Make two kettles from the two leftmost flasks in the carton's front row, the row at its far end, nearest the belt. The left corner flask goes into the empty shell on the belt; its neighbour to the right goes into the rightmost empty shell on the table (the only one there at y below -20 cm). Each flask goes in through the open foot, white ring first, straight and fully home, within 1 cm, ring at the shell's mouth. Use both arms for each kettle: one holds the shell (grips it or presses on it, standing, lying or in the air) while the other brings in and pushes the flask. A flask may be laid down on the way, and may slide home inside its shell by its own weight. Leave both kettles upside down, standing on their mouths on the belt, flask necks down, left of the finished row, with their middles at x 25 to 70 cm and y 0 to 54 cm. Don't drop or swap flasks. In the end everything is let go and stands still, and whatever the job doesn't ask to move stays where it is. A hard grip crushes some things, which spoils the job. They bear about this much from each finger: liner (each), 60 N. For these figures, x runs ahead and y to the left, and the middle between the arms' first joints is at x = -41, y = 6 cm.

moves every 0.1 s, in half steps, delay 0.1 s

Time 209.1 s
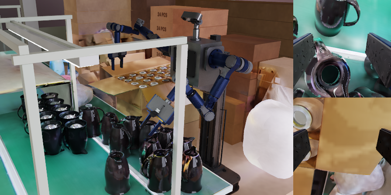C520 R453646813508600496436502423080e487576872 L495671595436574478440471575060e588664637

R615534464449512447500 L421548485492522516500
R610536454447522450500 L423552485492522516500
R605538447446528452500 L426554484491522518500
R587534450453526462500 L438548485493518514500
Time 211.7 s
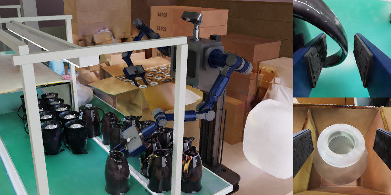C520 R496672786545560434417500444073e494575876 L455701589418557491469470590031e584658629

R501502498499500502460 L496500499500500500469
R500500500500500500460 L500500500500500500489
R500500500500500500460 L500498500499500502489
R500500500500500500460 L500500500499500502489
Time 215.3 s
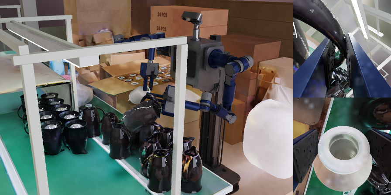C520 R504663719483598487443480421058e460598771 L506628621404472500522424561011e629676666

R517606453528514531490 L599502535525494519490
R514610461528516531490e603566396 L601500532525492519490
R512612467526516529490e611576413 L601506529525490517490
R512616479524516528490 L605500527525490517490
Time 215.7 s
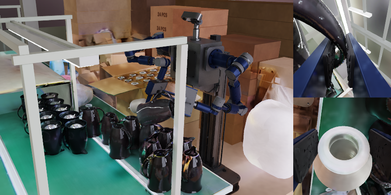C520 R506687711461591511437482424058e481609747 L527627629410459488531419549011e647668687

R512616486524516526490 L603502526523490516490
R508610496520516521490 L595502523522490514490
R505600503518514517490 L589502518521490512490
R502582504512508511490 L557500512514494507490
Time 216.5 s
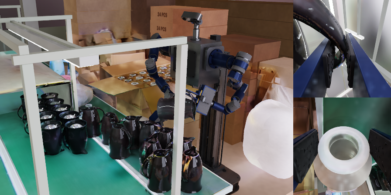C520 R507722710447579532431482430058e512629737 L552628634417452472536415538011e654648713

R501516503
R502506501
hold
hold
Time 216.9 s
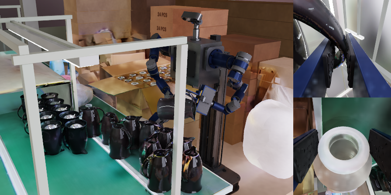C520 R507723710447578532431482430058e514630737 L552628634417452472536415537011e654648713

hold
R500500500500502500519
R500500500500502500519
R500500500500500500511
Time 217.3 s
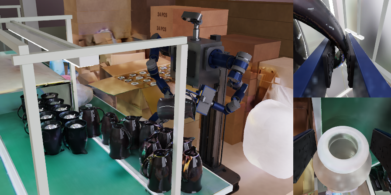C520 R506723710447578533431482430076e514630737 L552628634417452472536415537011e654647713

hold
R501490498 L503504507502500501490
R504480498499500497500 L506508513
R512462493498502492500 L513518528506500502490
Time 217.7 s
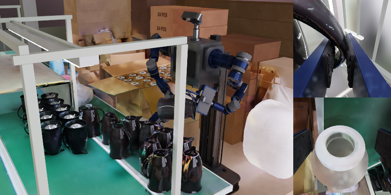C520 R508721709448579532431483429076e511628737 L552629636417452472537415537011e654645715

R518446491497504486500 L518524541509502501490
R521444490493506464500 L523538556513504502490
R527448489489510445500 L527546568515504503490
R511464498488512442500 L523550570519506501490
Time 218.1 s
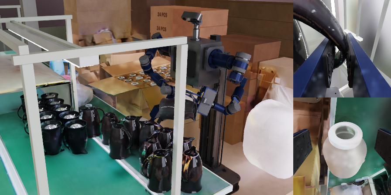C520 R514710707472591530425499434076e496623741 L557636648417453470539413529011e655637721

R503478507487510443500 L517552569520508499490
R472482532485508454500 L505556564522512496490
R446482553485504466500e391522617 L495558557523516494490
R428482565488500482460e412514614 L476564551526518491490
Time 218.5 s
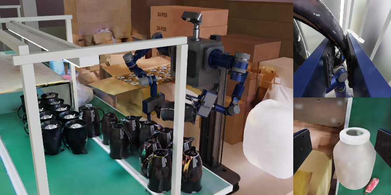C520 R510705712507598520426518435076e473623759 L558648661413460470539408511011e656630724

R413484572489500498460 L458570544526520486490
R415488573490496508473 L451570537522518486490
R413490572491494513485 L446570534518514483490
R413504572491494513494 L442570529515512481490
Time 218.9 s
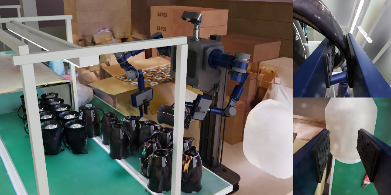C520 R493702728504599513428512432028e459622781 L548663670406475476528404490011e656632724

R413516572492496512500e470498605 L441570528512510482490
R427546562493496510500e487518592 L439568527512508482490
R441572552493498510500 L438566524512506482490
R466572533497500505500 L449558522508504484490
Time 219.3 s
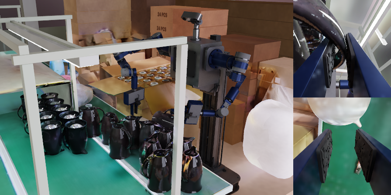C520 R477711740495600507430501429026e454622798 L536678675402491480513403479011e651636723

R486564514 L460548517505504489490
R496536502 L472538513502502494490
R499512502 L482532512
L488528511
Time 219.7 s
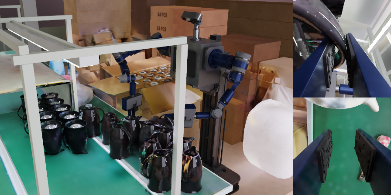C520 R475720743495600507429501429026e455626803 L529687679402497481507403477011e646639723

L489520509
L494510506
hold
hold
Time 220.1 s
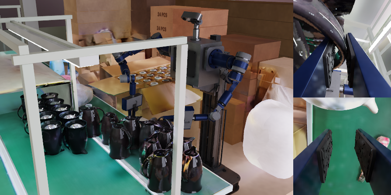C520 R475720743495600507429501429026e455626803 L528690680402497481508403477011e643640723

hold
R509502489497500498500
R519502479495500497500
R534502467491500492500
R543502457488500489500
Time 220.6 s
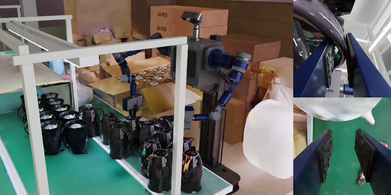C520 R478720739498600503430500429026e456627801 L528690680402497481508403477011e643640722

R546502453489500488500
R547502455489500488500
R537500462489500491500
R530500470491500492500
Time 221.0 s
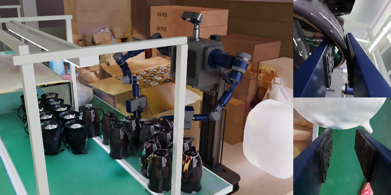C520 R488721729506600494430500429026e457631800 L528690680402497481508403477011e643640722

R528500473491500492500e512522501
R526502476491500492500e512524503
R526498476492500490500
R527494475492500490500
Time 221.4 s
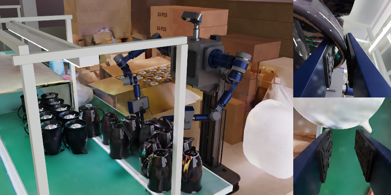C520 R493721724512599488430500429026e459634800 L528690680402496481508403477011e643640722

R528490473489500491500
R528488473488500489500
R535486466486502486500
R543484457483502482500
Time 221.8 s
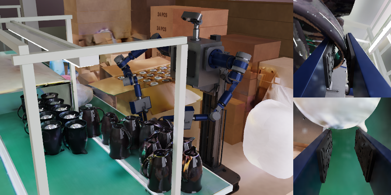C520 R500718717521596479430500429026e460637800 L528690680402496481508403477011e643640722

R542492458485500483500
R538500461486500486500
R528502473491500492500e518528502
R518504483496500495500e516522498
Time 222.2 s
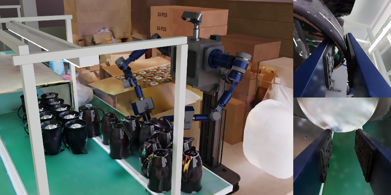C520 R508717709531590470430500429026e463641801 L528690680402497481508403477011e643640722

R514506486496500495500
R514506486
R513506487497500498500
R512506489
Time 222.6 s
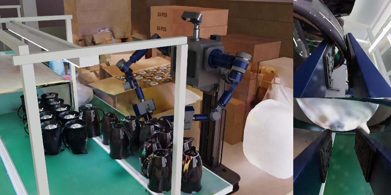C520 R510719707532589468430500428026e465644800 L528690679402497481508403477011e643640722

R507502493
R505500496
R504500498
R502498497
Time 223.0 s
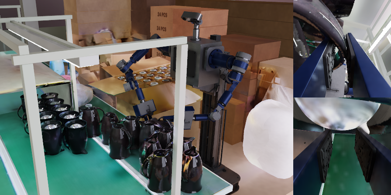C520 R510719706532589468430499428026e465644801 L528690679402496480508403477011e643640722

R502498497
R504498498
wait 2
R494494506
R486492514
R469484532 L500500500
R454476547 L501498498
R461460529496498492540 L500482500507504500490
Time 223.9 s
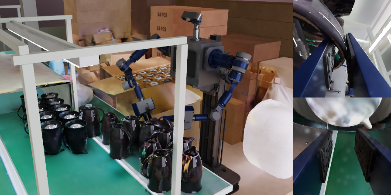C520 R506716712534588467430500428026e463641805 L528690680402497481508403477011e645640722

R476444508493496486540 L501468503514510500490
R482424495489496481521 L502476504524520499490
R483410489487494477500 L503490507532526500490
R483406489487496477500e499496516 L499492504533526501490
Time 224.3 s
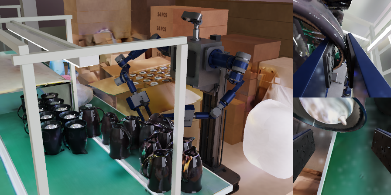C520 R502700711547580462434504425069e460637812 L528686681400500494503409459011e651644718

R485404490485498476500e502502516 L493490500537524503490
R484404492484500477500 L481474489538520504490
R487406494484502477500 L470456480541516503490
R486406496483504479500 L463444476538510504490
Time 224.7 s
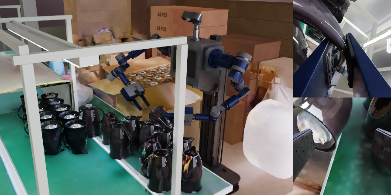C520 R499679709560565453435506424069e459635816 L524681679400497508497425434011e656653708

R485404497483506479500 L460440473535506502490
R482404498483508479500 L460438473535504505490
R484404499483508479500e507510522 L460438473536502507490
R484406502482510481500e510512524 L465442481540506512490
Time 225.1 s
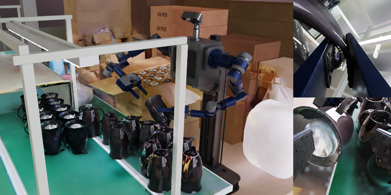C520 R495657708566548442432506427069e459634821 L516669673401492510496445417011e650658705

R483404501480512479500 L467446488542508516490
R486410503482512481500 L476458496538508518490
R485416504483514482500 L484468502536510522490
R489442502489510488500 L492480502525508517490
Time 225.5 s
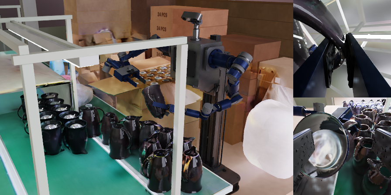C520 R492637709566529431426506433069e461635827 L510661673404475512496469405011e643662703

R493466503493506493500 L496486502515504510490
R496484502 L499494502508502506490
L500496500
hold
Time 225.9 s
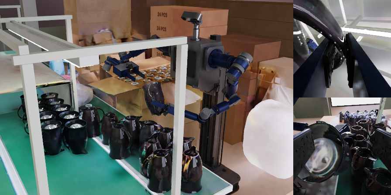C520 R491633709565524428425507434069e461635829 L510659673405470512496474403011e641663701

L499496497
hold
hold
hold
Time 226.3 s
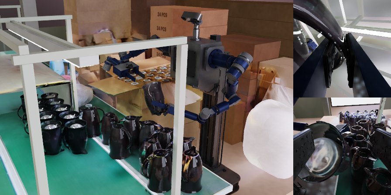C520 R491633709565524428425507434069e461635829 L510659673406470512496475403011e640663701

hold
hold
hold
R508508496499502502460
